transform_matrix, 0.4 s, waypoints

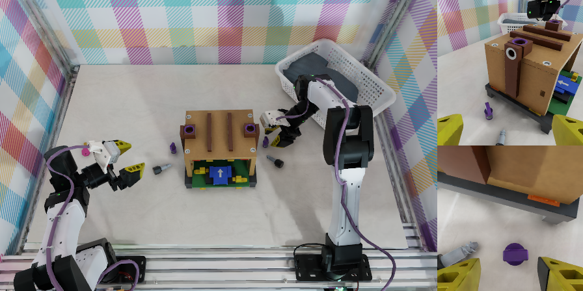R 396 -169 52, -20 60 -78, 95 31 0, 43. L 260 226 189, 59 -78 -20, -80 -60 1, 69. Camera -159 -6 967, 50 1 -87, -1 -100 -1
right matrix: -0.238 0.951 -0.196 0.396 0.738 0.309 0.600 -0.169 0.632 -0.002 -0.775 0.052; gripper: 0.043
left matrix: 0.130 -0.798 0.588 0.260 -0.156 -0.602 -0.783 0.226 0.979 0.010 -0.203 0.189; gripper: 0.069

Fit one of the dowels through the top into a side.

right matrix: -0.249 0.953 -0.169 0.398 0.744 0.301 0.597 -0.161 0.620 0.023 -0.784 0.045
left matrix: 0.129 -0.794 0.595 0.259 -0.157 -0.608 -0.778 0.226 0.979 0.007 -0.203 0.191
